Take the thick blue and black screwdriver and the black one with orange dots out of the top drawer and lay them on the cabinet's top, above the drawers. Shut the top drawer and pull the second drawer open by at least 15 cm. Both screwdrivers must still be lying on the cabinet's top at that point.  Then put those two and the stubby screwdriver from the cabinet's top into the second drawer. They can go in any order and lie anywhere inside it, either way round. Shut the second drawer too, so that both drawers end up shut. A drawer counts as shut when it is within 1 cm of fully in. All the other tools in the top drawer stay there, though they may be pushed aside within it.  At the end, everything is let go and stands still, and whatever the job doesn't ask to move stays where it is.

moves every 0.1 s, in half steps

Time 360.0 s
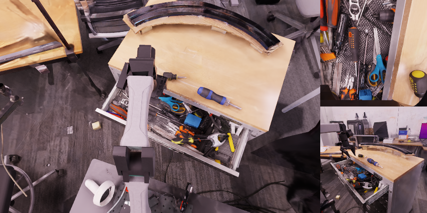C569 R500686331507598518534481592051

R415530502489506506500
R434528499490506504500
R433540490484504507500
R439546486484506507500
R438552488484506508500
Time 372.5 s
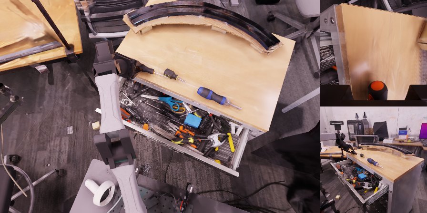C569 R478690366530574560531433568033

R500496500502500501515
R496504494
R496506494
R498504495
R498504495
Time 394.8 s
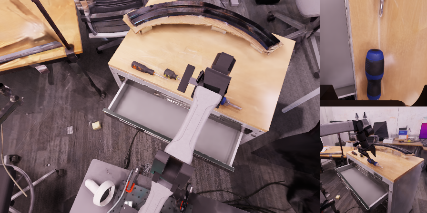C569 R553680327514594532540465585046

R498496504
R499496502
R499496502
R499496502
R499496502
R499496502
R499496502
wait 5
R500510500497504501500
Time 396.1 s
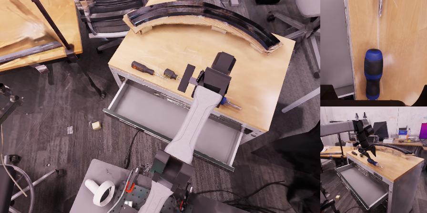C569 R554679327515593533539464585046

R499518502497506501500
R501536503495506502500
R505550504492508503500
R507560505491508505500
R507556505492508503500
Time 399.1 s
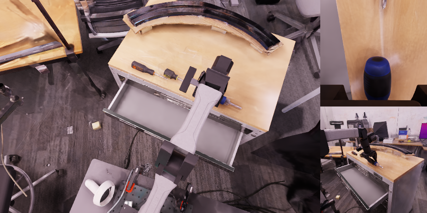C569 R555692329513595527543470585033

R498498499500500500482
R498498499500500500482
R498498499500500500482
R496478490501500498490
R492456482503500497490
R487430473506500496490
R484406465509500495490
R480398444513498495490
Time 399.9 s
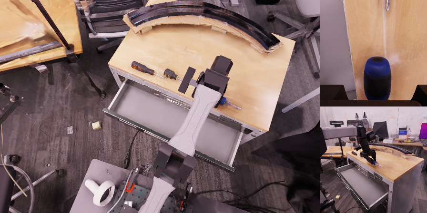C569 R554688327513595528543469585033

R475404423514498493490
R477418419514498493490
R490450435519496490490
R500484446522494489490
R503512441519494490490
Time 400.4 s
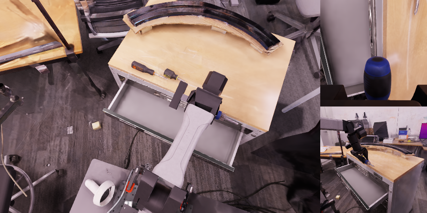C569 R546683309514595528543468585033

R512502466518494492490
R518508499521494491490
R520518521523494490490
R514542519520494493490
R512532513517494496490
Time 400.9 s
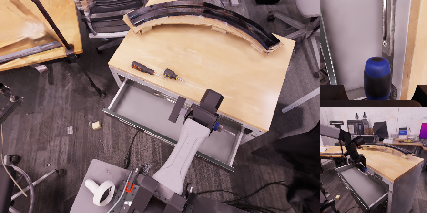C569 R546695303515594529542467585033

R516532519517494494490
R519538527517494494490
R519556527515496495490
R516552524512496498490
R515566521509496499490
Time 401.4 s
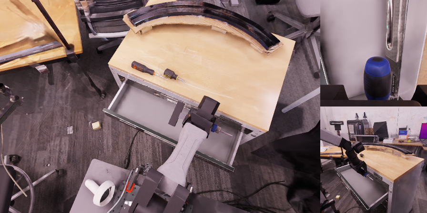C569 R547705304518593533541463583033

R514576519509496499490
R511586515508496501490
R511566515508496501490
R512564518509496499490
R513564521512496498490
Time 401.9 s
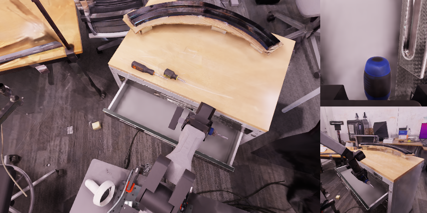C569 R547720305518593533541463584033

R513574521511496500490
R509580515506496500490
R509572515506496500490
R511556515509496499490
R511542515509496499490
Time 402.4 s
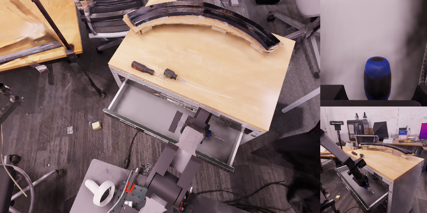C569 R548735305518593533541463584033

R509534515509496499490
R508530512508496501490
R507528509506496500490
R504526506506496502490
R503524503504496502490
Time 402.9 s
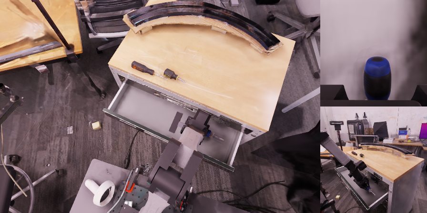C569 R548739307519592535540461583033

R503524503503496503490
R503526503503496503490
R502524501503496503490
R503516503503496503490
R503510503504496502490
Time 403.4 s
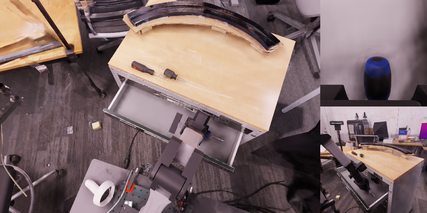C569 R548742307519592535540461583033

R503508503504496502490
R504508502503496503490
R502510501503496503490
R501510498
R501508498
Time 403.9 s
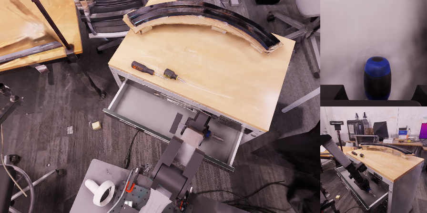C569 R549743307518592536540460583033

hold
hold
hold
hold
hold
hold
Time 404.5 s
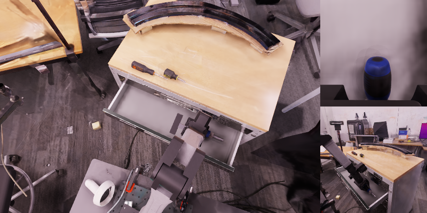C569 R549743307517591537539460583033

R501500498500500500514
R500500500500500500514
R500500500500500500513
hold
hold
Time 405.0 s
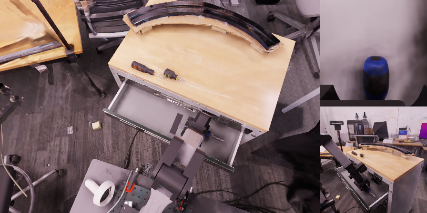C569 R549743308517591537539459582045

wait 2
R502472501503500499500
R504442506506500496500
R501418498506500496500
R499392493506500496500
R495366487
R489356478
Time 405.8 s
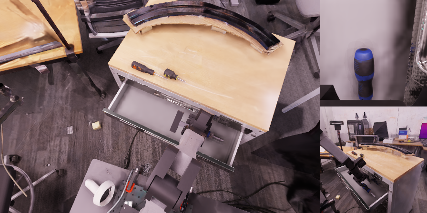C569 R549729308520589541538454581045

R483358467497500503500
R480362464491500505500
R483362467489500506500
R485356474491500505500
R477354482493498506500
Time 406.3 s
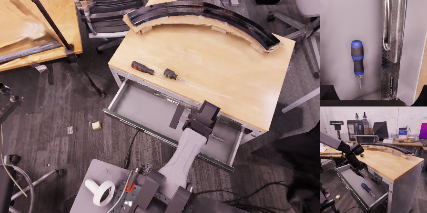C569 R548704305519590540538456581045

R469356487493498508500
R442368509497494514500
R420378526499492519500
R399412536502490522500
R393444540504492523500
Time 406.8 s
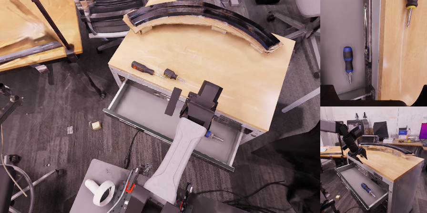C569 R541680313513589544535454582045

R399474536501494524500
R428488518498498521500
R434488529501500520500
R433490537502500520500
R421488552504496521500
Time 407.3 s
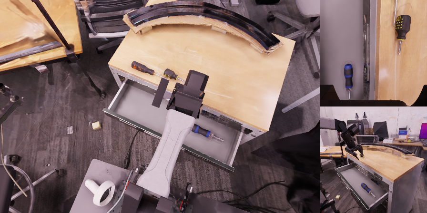C569 R529678321502588547536455582045

R430490540504496517500
R430488540506498517500
R431486543505498519500
R423482555507496520500
R434486544506498517500
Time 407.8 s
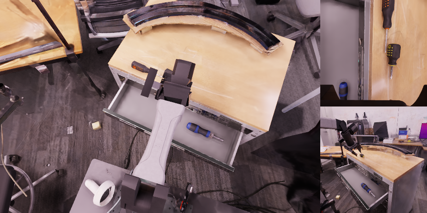C569 R517677331492586551535454582045

R430488540506496517500
R428488544505498519500
R423482557509496521500
R434484546507496516500
R430484545506496517500
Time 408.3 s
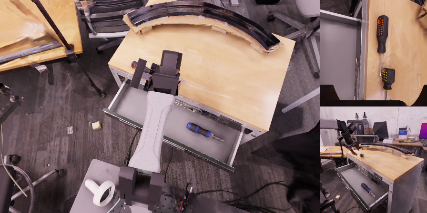C569 R506676340483583554535454582045

R428482549508496518500
R420480558510496519500
R433484542507498516500
R429486547507496516500
R432486550508498516500
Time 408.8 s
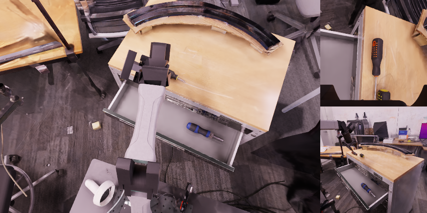C569 R495675349475579556535453581045

R432486556508498516500
R439490544507498516500
R446496538505498513500
R456502529502500512500
R462502530503502510500
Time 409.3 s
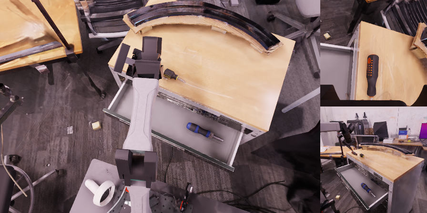C569 R487677356469576557536454581045

R465502529503502508500
R467500523501500507500
R470494520504500506500
R473494519502500505500
R473500513
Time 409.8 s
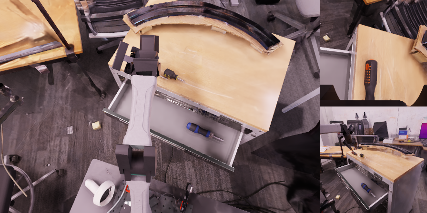C569 R485679360468575557536454581045

R472504515
R475508509
R477504510
R479498509
R482496508
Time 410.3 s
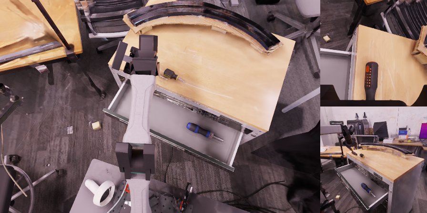C569 R484680360467575557536455581045

R482494508
R482494508
R482494508
R483494506
R490494504
R497494503
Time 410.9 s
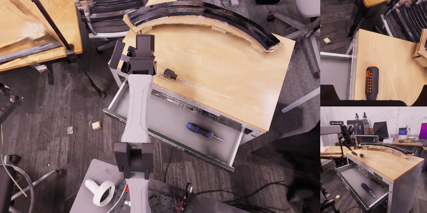C569 R481680361466575557537455581045

R501494503
R504496502
hold
R503504499
R503504499
R503504499
R503504499
R503504499
R503504499
R503504499
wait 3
R498510499496504500500
R496520500493508501500
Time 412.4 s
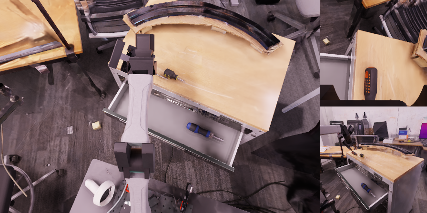C569 R481680362466575557538455581045

R493532506490510503500
R492534510489510500500
R489530511492508499500
R490518503493508497500
R493514495493506497500
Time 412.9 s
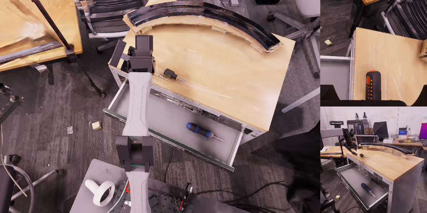C569 R479687364466576555541459581045

R496510498495506496500
R498512499495506496500
R498514499493506495500
R498510499495506496500
R498508499495504496500
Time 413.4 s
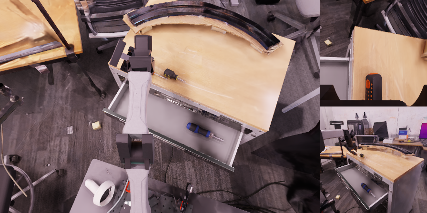C569 R479690366467577555542460581045

R497510497495504496500
R498508495495504496500
R499508493493504495500
R499504493496504494500
R499504491495504496500
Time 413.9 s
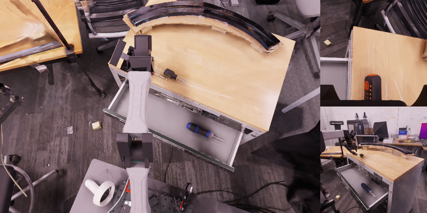C569 R479691366467577555542460581045

R500504489495504496500
R498504488495504496500
R498504488495504496500
R498504488495502496500
R497504490
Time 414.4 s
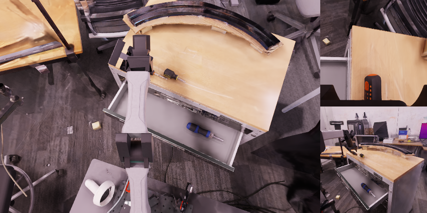C569 R479691366469577555543459581045

R500504489
R500504489
R499504491
R499504491
R499504491
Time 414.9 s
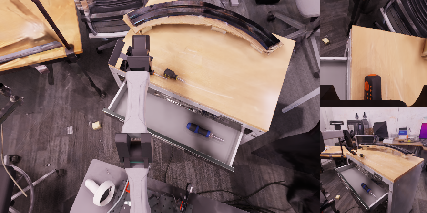C569 R479691366470578556543459581045

R499504491496500500463
R499504491496500500463
R501498498499500502477
R502494505502500501485
R502494505502500501485
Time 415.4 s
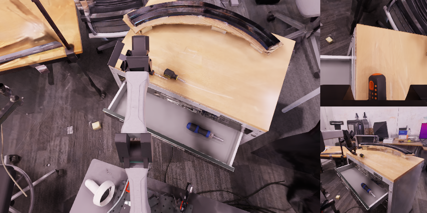C569 R478692364470579553543462582024

R502494505502500501485
R505472498506500500490
R508450490508500501490
R511428479512498503490
R513406469516498502490
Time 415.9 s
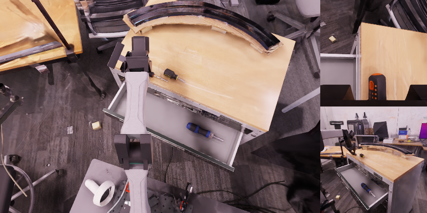C569 R478692361470581550543465583024

R492396456519494501490
R478390454523494501490
R467394465525494502490
R455424477528494501490
R441456487528492501490
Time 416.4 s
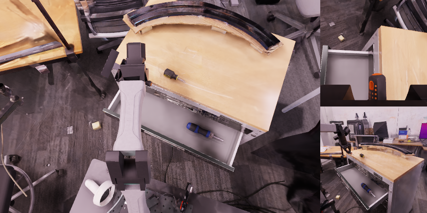C569 R475684346468583546541468585024

R433484484524494499490
R454476507526498500490
R476484531530502499490
R491492548534504501490
R496510546534504501490
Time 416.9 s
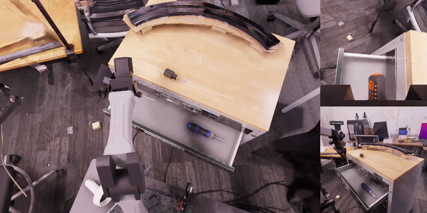C569 R466696339467585542538471588024

R499500545532502500490
R500498552532502500490
R499496560534502501490
R498510562534502501490
R501530556528502501490
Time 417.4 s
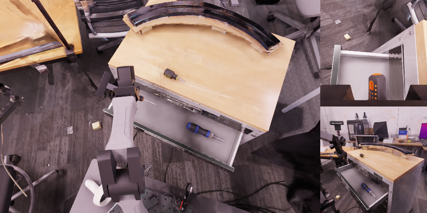C569 R466705339468583545538468587024

R500548552525502502490
R500564552523500501490
R502574548522500500490
R502548548522502500490
R503542551523502501490
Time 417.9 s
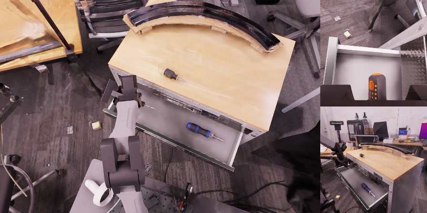C569 R466721339468584544538469587024

R503542555528502501490
R504550554528502501490
R504562547523502501490
R506554543522500500490
R504538547522500500490
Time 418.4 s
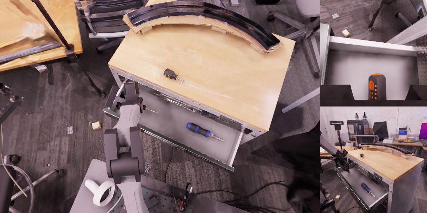C569 R466736340468583545538468587024

R504520549523500501490
R502510548523500501490
R503508546523500501490
R502506542522500500490
R503506540522500500490
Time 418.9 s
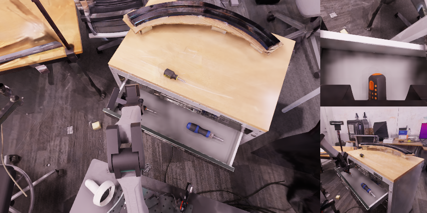C569 R466741342468582547538466586024

R503504536520500499490
R503504534519500501490
R503504534517500500490
R504504532517500500490
R502500533517500500490
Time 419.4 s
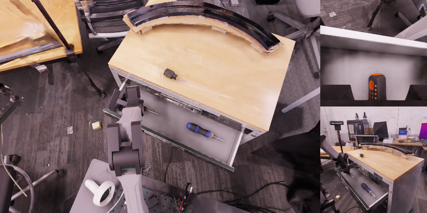C569 R466744342468582547538466586024

R503492534519500501490
R503492534517500500490
R502492531517500500490
R502492531517500500490
R502492531517500500490
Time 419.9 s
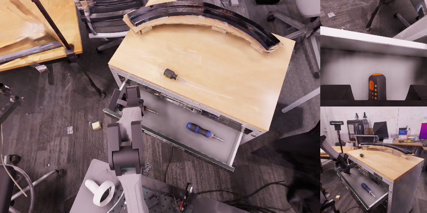C569 R466744343468581548538465585024

R504492528515500500490
R504492523513500501490
R504492517509500499490
R504492512506500500490
R503494508
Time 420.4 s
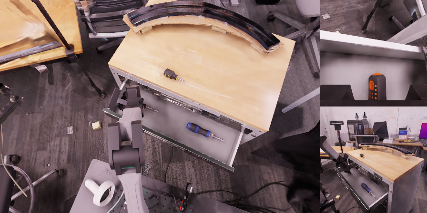C569 R466743346467578553539460583024

R503496503
hold
hold
hold
hold
R499500497500500500515
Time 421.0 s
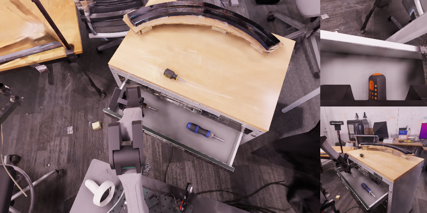C569 R466743346467578553539460583025

R499500497500500500515
R499500497500500500514
R499500497
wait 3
R497468503503500499500
R494438509508500501500
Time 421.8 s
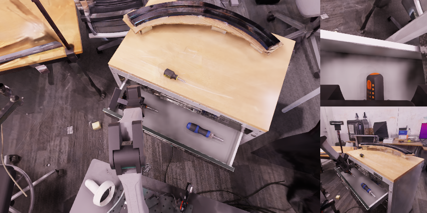C569 R466743346467578554539459583038

R493414501508500501500
R493390497506500500500
R490364492506500500500
R490354483
R490356472
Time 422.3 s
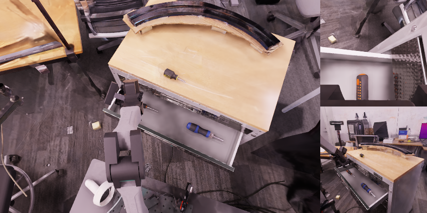C569 R466726347467575558539455580038

R487364462492500499500
R487370464488500497500
R487368469488500497500
R496362477490502498500
R505358476489502500500
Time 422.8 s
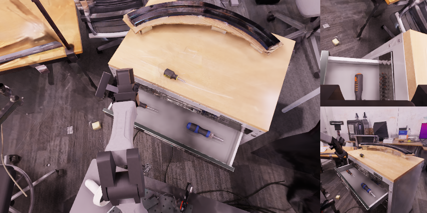C569 R465701345467576556538457582038

R533360483491506501506
R559364483493508501506
R581392481493508501506
R592416481492508503500
R583436482494504504500
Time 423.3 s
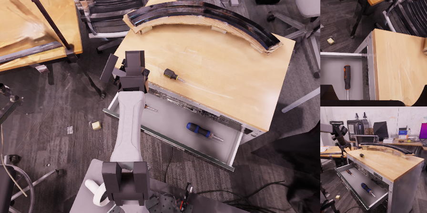C569 R479680347471576558544457578046

R544458481493498506500
R537472489493496506500
R545482495493496506500
R562482502495498507500
R550492499495498507500
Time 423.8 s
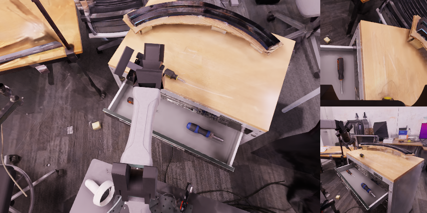C569 R492673348472575560547456576046

R555496499493500508506
R547496502493498508506
R545492506494496509500
R534496501495496507500
R529508499493498508500
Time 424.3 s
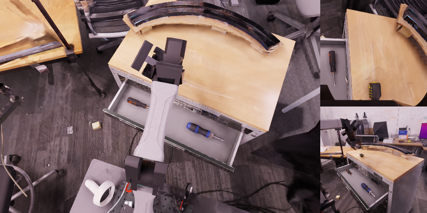C569 R504671350473575561551457575052

R517518500491498507500
R510522506491496507500
R507522503491496505500
R506516500493496506500
R503510497496498505500
